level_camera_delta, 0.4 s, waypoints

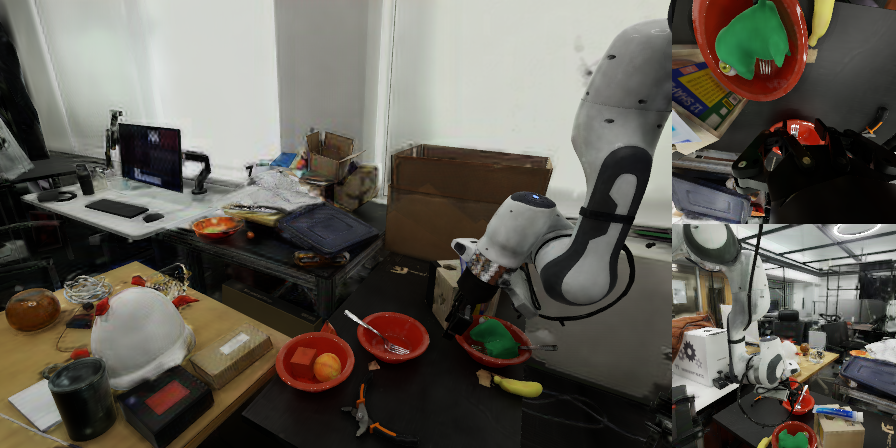R 265 502 633, -25 95 17, -38 6 -92, 53. Camera 611, 0 37 93, 100 -1 0

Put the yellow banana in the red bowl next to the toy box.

R633508417495491478501
